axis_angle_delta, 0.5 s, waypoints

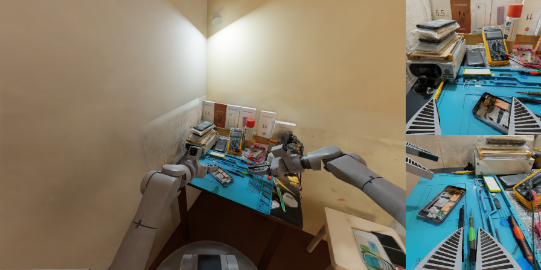R 464 -222 50, 42 70 -57, 86 -52 0, 21. L 473 16 85, 80 -32 -50, -37 -93 0, 119. Base. Camera -120 25 599, 86 0 -50, 0 -100 0

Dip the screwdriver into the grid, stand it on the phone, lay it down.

right position: 0.7 0.6 -0.3; rotation: 0.13 -0.45 0.88 0.5
left position: 0.0 0.0 0.0; gripper: 11.9
base: 0.0 0.0 0.0
